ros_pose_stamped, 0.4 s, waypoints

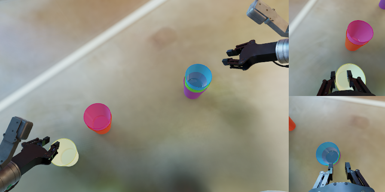R 476 -252 212, 39 59 -70, 75 -65 -12, 26. L 362 266 122, 52 -49 -69, -60 -79 12, 26. Camera 137 53 905, 37 -8 -93, -20 -98 0
right_pose: {position: {x: 0.4757, y: -0.2517, z: 0.2117}, orientation: {x: -0.848, y: -0.364, z: -0.322, w: 0.210}}
right_gripper: {position: 0.0264}
left_pose: {position: {x: 0.3617, y: 0.2662, z: 0.1219}, orientation: {x: 0.880, y: -0.269, z: 0.351, w: 0.174}}
left_gripper: {position: 0.0263}

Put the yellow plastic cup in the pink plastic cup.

right_pose: {position: {x: 0.4761, y: -0.2517, z: 0.2132}, orientation: {x: -0.848, y: -0.364, z: -0.322, w: 0.210}}
right_gripper: {position: 0.0276}
left_pose: {position: {x: 0.3510, y: 0.2802, z: 0.1178}, orientation: {x: 0.882, y: -0.268, z: 0.347, w: 0.171}}
left_gripper: {position: 0.0270}
